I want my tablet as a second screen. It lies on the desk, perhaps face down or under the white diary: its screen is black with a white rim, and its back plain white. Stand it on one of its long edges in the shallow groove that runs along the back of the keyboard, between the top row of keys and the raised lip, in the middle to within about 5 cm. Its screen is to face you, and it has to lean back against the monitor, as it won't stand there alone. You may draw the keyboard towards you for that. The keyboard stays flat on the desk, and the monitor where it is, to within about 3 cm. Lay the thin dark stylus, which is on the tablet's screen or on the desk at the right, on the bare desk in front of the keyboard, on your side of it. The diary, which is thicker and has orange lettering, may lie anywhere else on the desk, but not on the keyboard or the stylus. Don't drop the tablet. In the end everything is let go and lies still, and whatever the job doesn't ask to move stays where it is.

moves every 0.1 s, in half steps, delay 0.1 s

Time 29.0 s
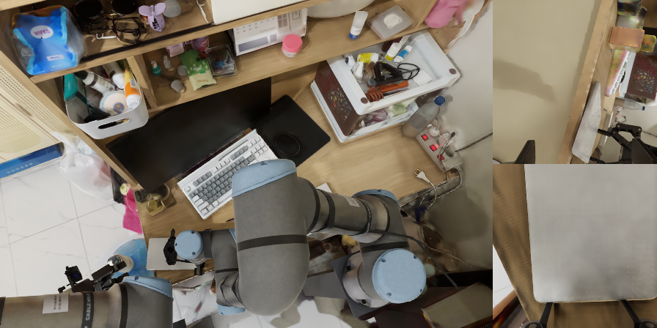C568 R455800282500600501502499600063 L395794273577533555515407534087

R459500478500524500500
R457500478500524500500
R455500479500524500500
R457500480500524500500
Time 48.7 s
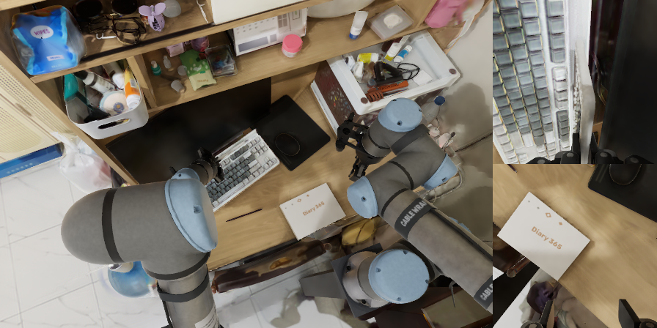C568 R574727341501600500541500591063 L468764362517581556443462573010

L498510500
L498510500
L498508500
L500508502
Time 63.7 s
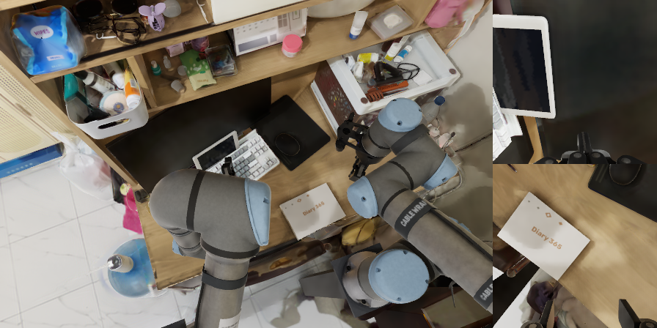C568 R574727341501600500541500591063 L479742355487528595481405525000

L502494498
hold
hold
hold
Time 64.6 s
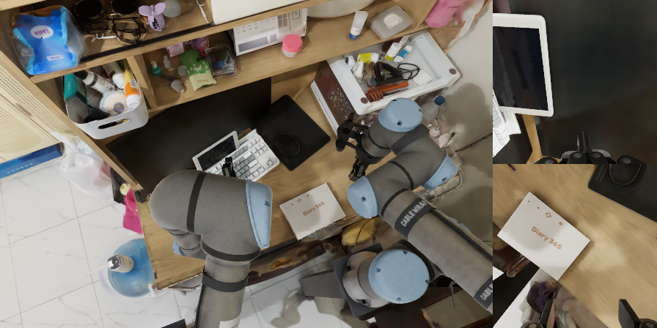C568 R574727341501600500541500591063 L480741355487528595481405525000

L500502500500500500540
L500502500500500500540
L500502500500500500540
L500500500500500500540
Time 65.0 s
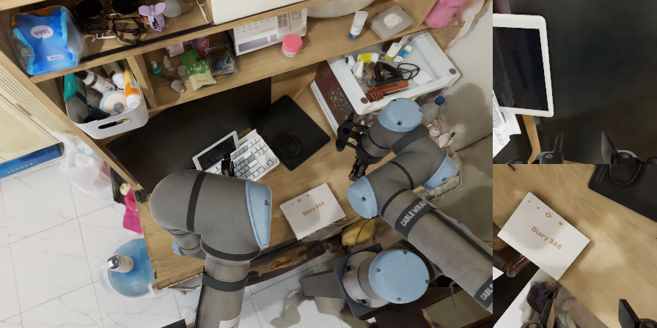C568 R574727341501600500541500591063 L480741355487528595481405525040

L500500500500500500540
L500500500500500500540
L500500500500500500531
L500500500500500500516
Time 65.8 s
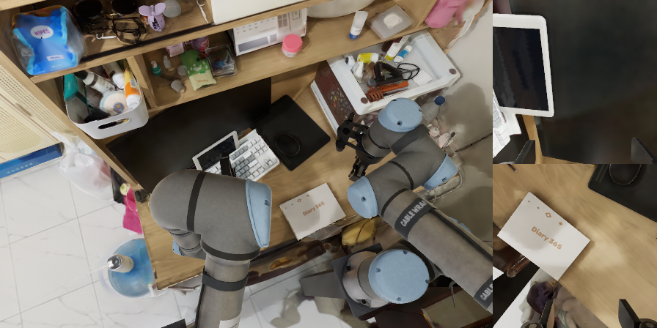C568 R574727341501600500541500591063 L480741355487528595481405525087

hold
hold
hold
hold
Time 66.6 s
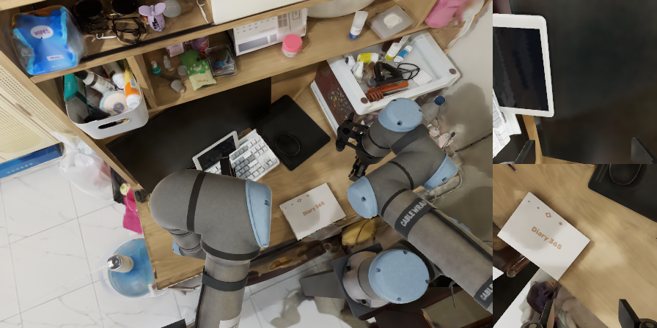C568 R574727341501600500541500591063 L480741355487528595481405525087

hold
hold
hold
hold
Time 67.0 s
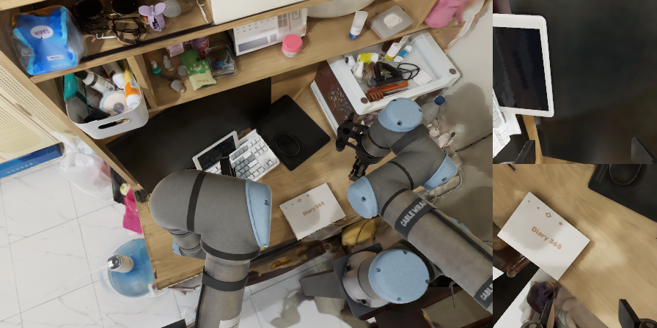C568 R574727341501600500541500591063 L480741355487528595481405525087

done
